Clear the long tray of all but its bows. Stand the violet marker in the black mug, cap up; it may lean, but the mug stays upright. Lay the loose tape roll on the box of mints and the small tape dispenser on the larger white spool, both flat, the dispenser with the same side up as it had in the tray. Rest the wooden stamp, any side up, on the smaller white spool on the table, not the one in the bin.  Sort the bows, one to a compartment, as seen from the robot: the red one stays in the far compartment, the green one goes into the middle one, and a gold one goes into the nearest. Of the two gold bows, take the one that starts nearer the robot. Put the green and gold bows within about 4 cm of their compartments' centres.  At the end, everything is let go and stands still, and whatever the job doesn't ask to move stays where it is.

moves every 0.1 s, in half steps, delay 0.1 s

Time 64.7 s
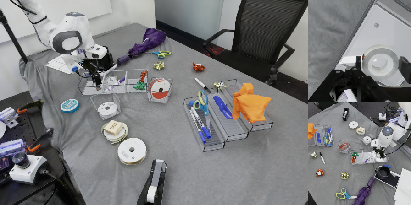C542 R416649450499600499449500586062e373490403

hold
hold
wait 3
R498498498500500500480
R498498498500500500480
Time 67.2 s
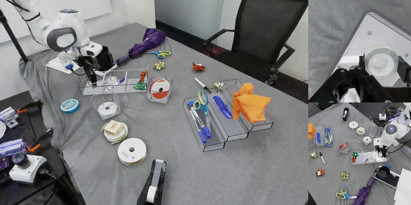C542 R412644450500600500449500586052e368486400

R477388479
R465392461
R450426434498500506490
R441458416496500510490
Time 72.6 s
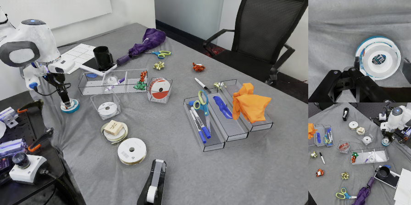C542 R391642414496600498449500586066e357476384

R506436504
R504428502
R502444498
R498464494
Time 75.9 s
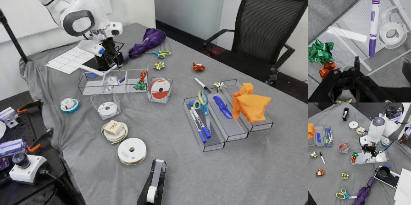C542 R443628457511599510422502563066e371486397

R504518506
R504516506
R504514506
R502508504
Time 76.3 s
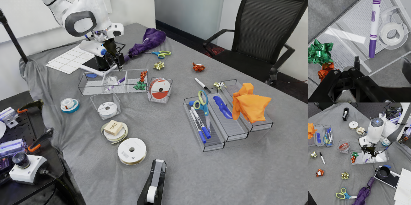C542 R444630458509599510421501562066e372487397

R500504504
hold
R498496500
R498496500
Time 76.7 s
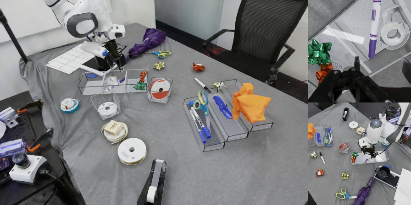C542 R444631458508599510421500561066e374488398

R498496498
R498496498
R498496498
R498496498
R498496498
R498496498
R506508500504500496460
R514520505508500492460
R514534507512500488461
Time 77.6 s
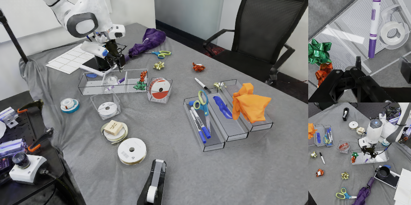C542 R444631458508599511421500562056e374488398

R514548508517500485472
R510560506517500485482
R508562506517498485493
R508556504514498487500
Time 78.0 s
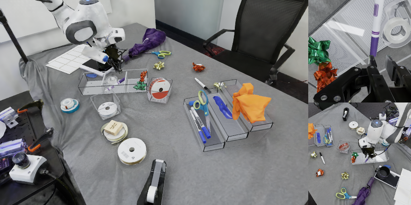C542 R446635459513598517421499562023e377491398

R508550504510498488500
R506544504506500492500
R506538504504500494500
R506528506504500494500
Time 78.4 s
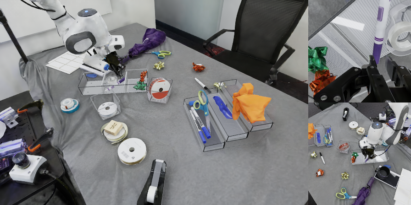C542 R446642459515597521421499562023e382495399

R508524508504500494500
R510524506504498494500
R510524506504498494500
R510526506502498494500
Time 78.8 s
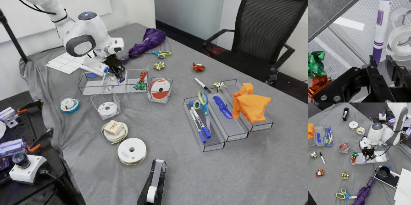C542 R445644459516596521421499562023e383496399

R508528506
R506530506
R504530504
R502526502
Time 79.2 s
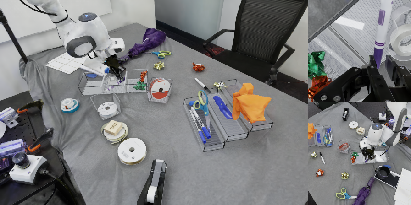C542 R446645459516596522421499562023e384497399

R502520502
R502518502
R504514504
R504514504
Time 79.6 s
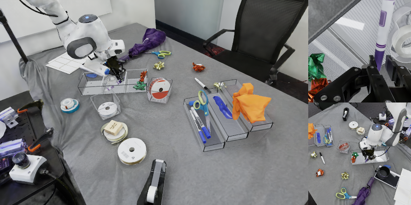C542 R446646459516596522421499562023e385498400

R502514502
R502510504
R502504504
R502498504
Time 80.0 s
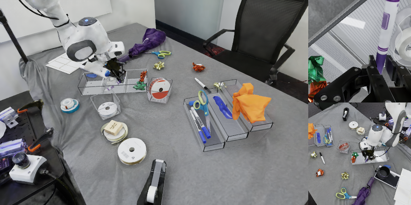C542 R446648459517596522421500561023e386499400

R502496502
R504494500
R502496498
R502496498
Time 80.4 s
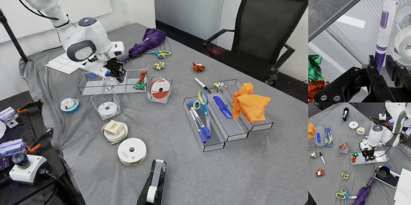C542 R446648460518596523421500561023e386499401

R500498498
hold
hold
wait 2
R498498498500502502477
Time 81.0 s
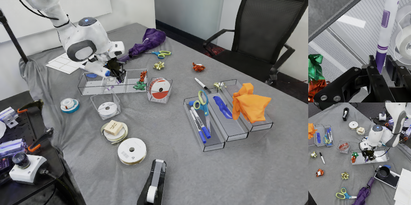C542 R446648460518596522421501561023e386499401

R498498498500502502477
R498498498500502502481
R498498498500502502486
R498498498500500502486
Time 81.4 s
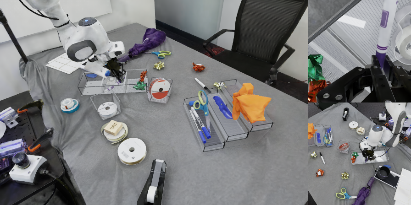C542 R446648460518596522421500561014e385499401

R498498500500500500486
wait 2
R496486496
R494472494
R490442488
R487418482
R487392480
